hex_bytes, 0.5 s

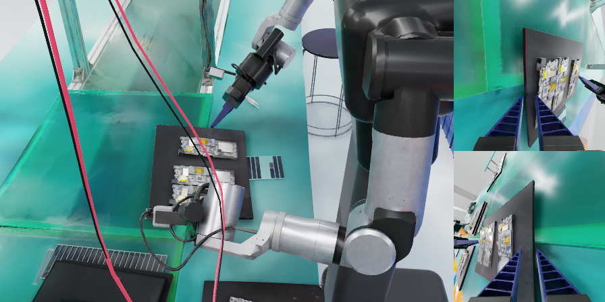R -53 854 1174, -66 48 -57, -12 68 72, 28. L -84 855 820, -26 68 69, 6 -70 71, 24. Camera 891, -1 63 78, 100 2 0

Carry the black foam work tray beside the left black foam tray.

7B47FB85F800800800BCB7F17FF87B807801805C8B
